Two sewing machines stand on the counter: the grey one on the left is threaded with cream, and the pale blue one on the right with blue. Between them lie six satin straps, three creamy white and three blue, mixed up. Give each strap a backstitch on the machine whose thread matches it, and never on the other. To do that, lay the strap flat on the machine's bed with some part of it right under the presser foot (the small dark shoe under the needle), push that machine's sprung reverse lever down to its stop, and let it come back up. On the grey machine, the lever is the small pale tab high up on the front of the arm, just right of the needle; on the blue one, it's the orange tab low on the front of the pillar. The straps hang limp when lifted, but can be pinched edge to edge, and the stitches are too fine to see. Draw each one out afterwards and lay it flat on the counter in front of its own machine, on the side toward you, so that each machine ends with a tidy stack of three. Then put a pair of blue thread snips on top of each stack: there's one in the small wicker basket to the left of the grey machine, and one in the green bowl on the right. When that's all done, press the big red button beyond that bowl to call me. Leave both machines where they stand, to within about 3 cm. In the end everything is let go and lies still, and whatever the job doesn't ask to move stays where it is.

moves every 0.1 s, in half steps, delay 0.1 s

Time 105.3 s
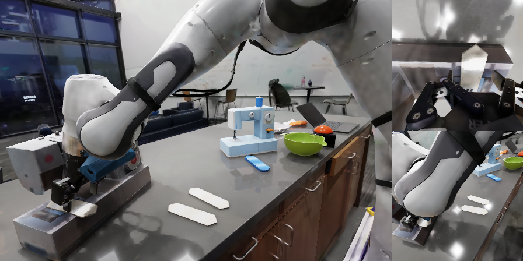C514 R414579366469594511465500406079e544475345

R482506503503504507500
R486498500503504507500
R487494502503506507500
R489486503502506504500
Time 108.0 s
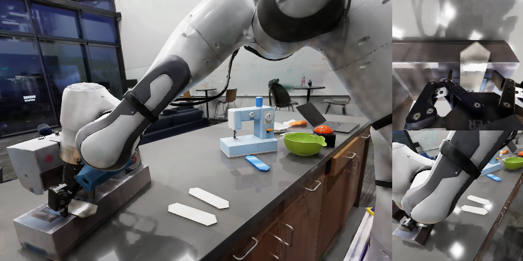C514 R411582367467593514462500407079e541477345

R502506501500500500460
R500504500500500500460
R497502501500500500460
R497502501500500500460
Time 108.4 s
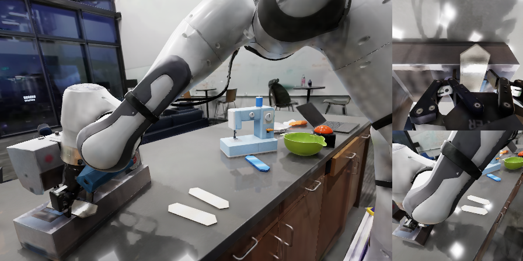C514 R412582366467593514462500407060e541477345

R499506502500500500460
R499508502498500499460
R507500500498500499460
R514494497498500499460
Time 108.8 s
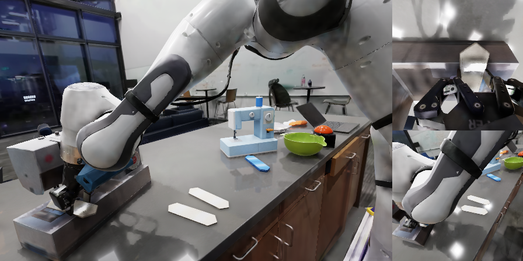C514 R411582366467593514462500407049e542477345

R536488487
R556482478
R587478469
R612472463
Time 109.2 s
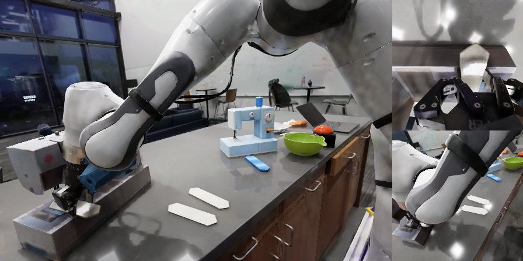C514 R415581365467594514463501407049e544474344

R631468475497500498490
R644464488496502495490
R638464501494502494490
R629466509493500496490
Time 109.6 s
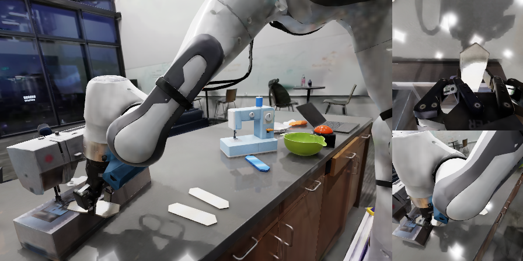C514 R432579363470594514462502407049e554466340

R600486505493498496490
R574508499495498497490
R550538488495496497490
R535564482492496497490
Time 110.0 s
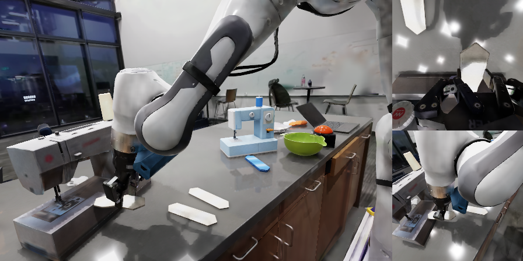C514 R447578365474596513461502408049e564460338

R527576479492496497490
R522582483492498497490
R509582489
R498582496
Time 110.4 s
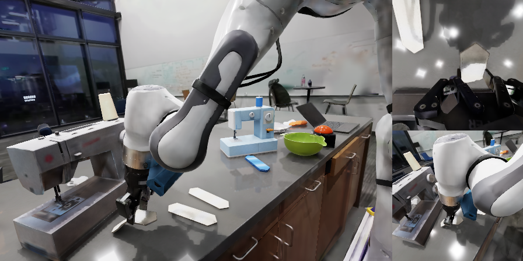C514 R454589361477597510462501408049e563461339

R487570502
R482562503
R478546501
R477536500
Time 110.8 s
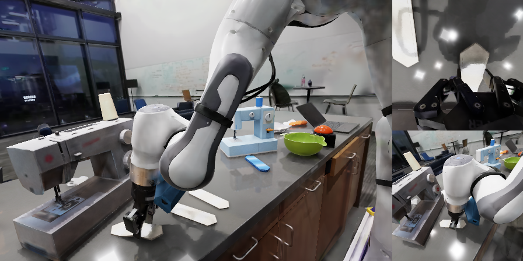C514 R456600362477597509462500407049e558464342

R475520499
R474508500
R474502500
R476502501
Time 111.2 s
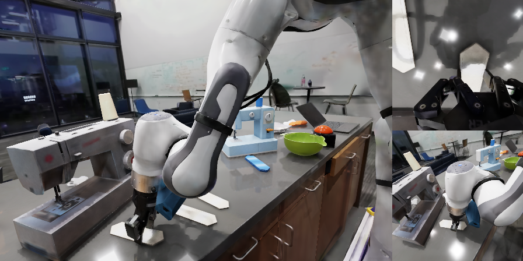C514 R456603361477597509462500407049e556465342

R476502501
R475502503
R477502502
R482502503
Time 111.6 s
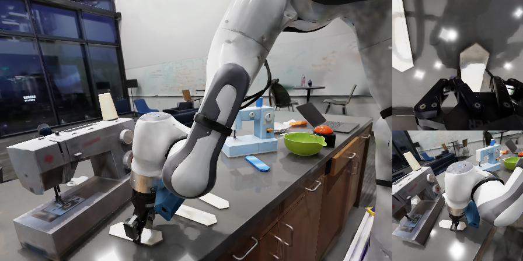C514 R455603361477597509462500407049e555465342

R487502502
R494502501
hold
hold
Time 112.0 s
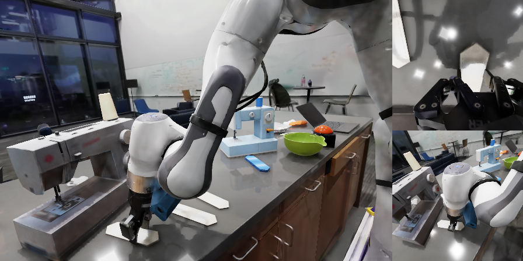C514 R453603361476597509462499407049e554466343

R506500499
R506500499
R506500499
R506500499
R506500499
R506500499
R506500499
R506500499501498498523
R506500499501498498523
R506498499501500498523
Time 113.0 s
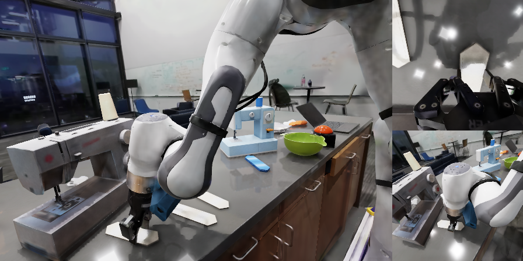C514 R453603361476597509462499407053e554466343

R503494499500500500516
R499480502500500500506
R499470502
R502438504500504500500
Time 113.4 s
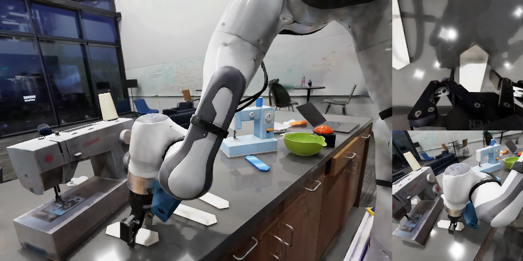C514 R453604361476597509462499407072e555466343

R507408504499506497500
R527398510498510496500
R547396515498510496500
R585426526497508493500
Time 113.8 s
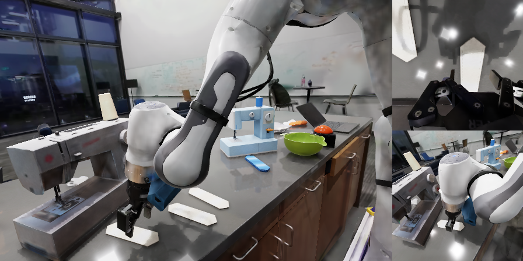C514 R453595362476597510459500409072e559463341

R619458536497508493500
R655488546497508493500
R677504553497510493500
R675508552498510496500
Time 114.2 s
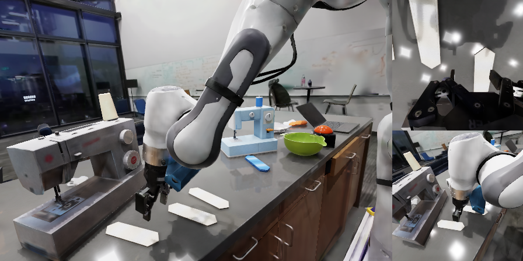C514 R468590369481598511454500411072e570457337

R662504550498510499500
R627506538499506502500
R597508529500504504500
R558526517
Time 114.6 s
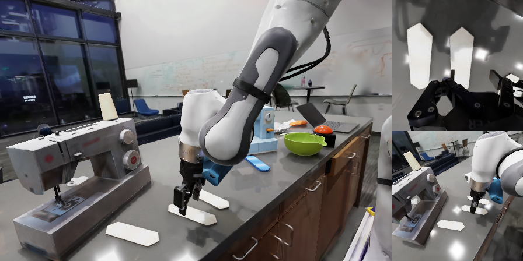C514 R490594376485598510449501414072e579454334

R532542508
R513544506
R501544506
R496540510
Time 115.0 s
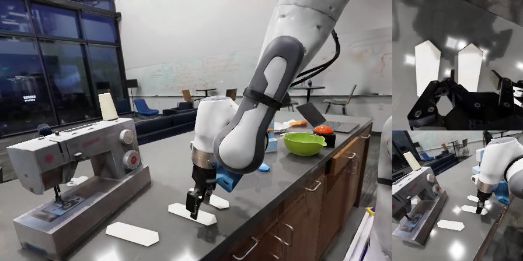C514 R497599376483598510448500415072e579454335

R494534513
R494522513
R493512515
R492502514
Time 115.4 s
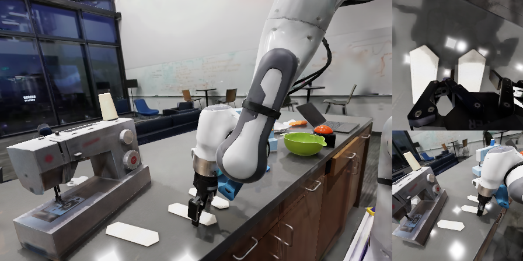C514 R497604376483598510449500414072e575456338

R492498514
R491496515
R491496515
R493498512
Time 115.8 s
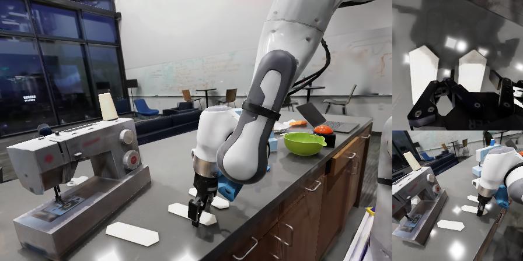C514 R497604376483598510449500414072e575456338

R493500507
R493500503
R494502499
R496502495
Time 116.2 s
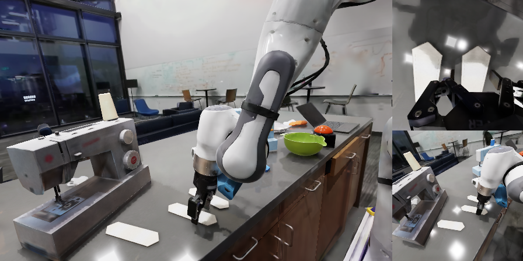C514 R496604378482598511448500414072e575456339

R498500496
hold
hold
hold
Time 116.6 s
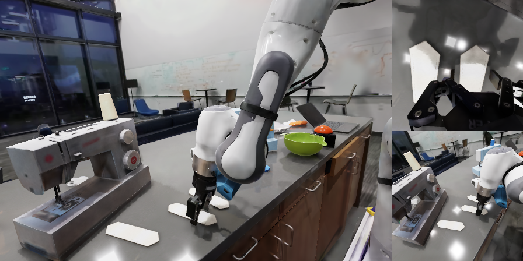C514 R496604378482598510449500414072e574456339

hold
R503500499499500497460
R501500498499500497460
R501500498499500497460
R504502498499500497460
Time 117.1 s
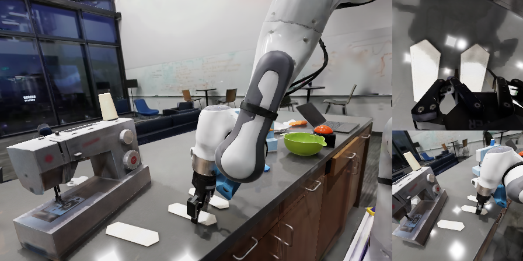C514 R495604378482598511449500414054e574456339

R508506495499500497460
R508506495499500497460
R508496495499500497460
R508486495
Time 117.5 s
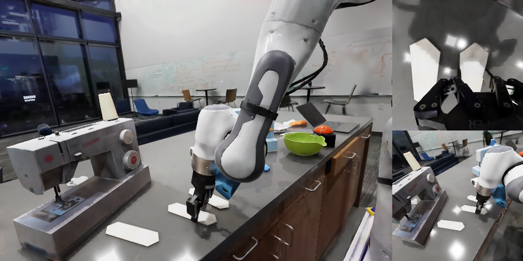C514 R495603378482598511448500414049e575456339

R508456495500498500490
R508428495502496501490
R498382499503494507490
R491346499504490509490
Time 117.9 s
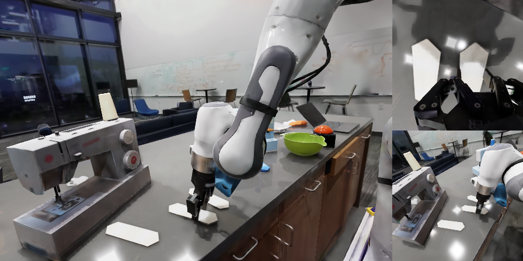C514 R496601378483598510449500414049e578455336

R466322498504488512490
R446314492506486513490
R410330489505486515490
R385352488503486514490
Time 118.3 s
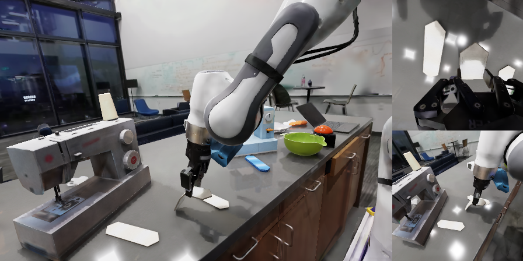C514 R491579379479597513452501412049e590452327

R357386487502486513490
R339412490500488512490
R324434488498488511490
R316448490499490509490
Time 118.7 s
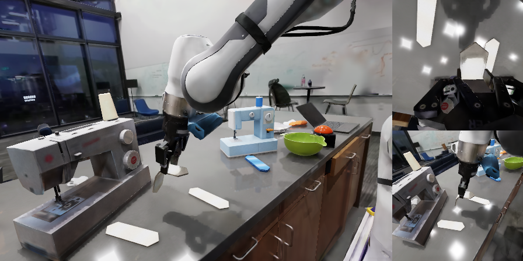C514 R473560378472595515457502410049e590452325

R311462479499490509490
R307472470500492507490
R313484453500494504490
R320494441
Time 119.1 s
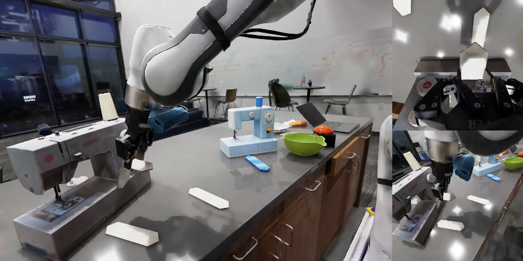C514 R449555374468594515461501408049e577455333

R345502439
R367504441
R401502458
R426498471
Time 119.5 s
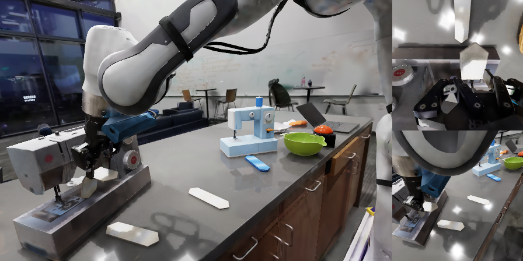C514 R429556365468594514462501407049e563461338

R453492485
R469488493
R480484495
R485484493
